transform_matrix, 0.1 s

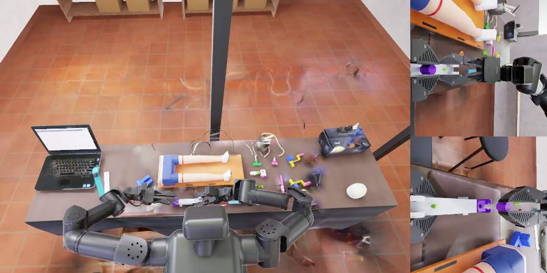R 296 41 28, 0 76 -65, 100 0 -1, 26. L 298 155 105, 0 -94 -34, -100 0 2, 16. Camera -82 -1 1339, 53 -2 -84, -4 -100 0
right matrix: 0.007 1.000 -0.005 0.296 0.648 -0.001 0.762 0.041 0.762 -0.008 -0.648 0.028; gripper: 0.026
left matrix: 0.018 -1.000 -0.005 0.298 -0.340 -0.001 -0.941 0.155 0.940 0.018 -0.340 0.105; gripper: 0.016

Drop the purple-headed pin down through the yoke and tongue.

right matrix: 0.007 1.000 -0.005 0.296 0.648 0.000 0.762 0.041 0.761 -0.009 -0.648 0.028; gripper: 0.015
left matrix: 0.016 -1.000 -0.012 0.297 -0.340 0.006 -0.941 0.155 0.940 0.019 -0.340 0.101; gripper: 0.000
